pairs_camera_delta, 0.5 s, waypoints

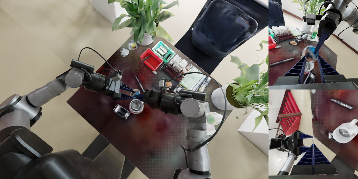R 9 34 693, -75 -20 63, 44 56 70, 3. L -12 24 701, 91 27 32, -2 79 -61, 40. Camera 932, 0 -22 -97

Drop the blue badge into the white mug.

R: position x=+12 y=+4 z=-8 rotation rx=-0.3 ry=+1.1 rz=+0.2 grip=-3 | L: position x=-18 y=-5 z=-5 rotation rx=+0.1 ry=+0.0 rz=+0.0 grip=+13
